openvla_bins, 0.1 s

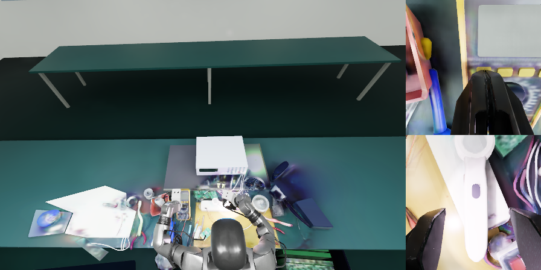R 151 416 1053, -43 42 80, 40 -70 59, 49. L -147 417 1066, 2 23 97, 100 -3 -1, 0. Camera 1180, -3 -64 -76

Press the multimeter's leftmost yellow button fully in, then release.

124 130 126 130 124 119 156 128 128 120 129 128 128 0
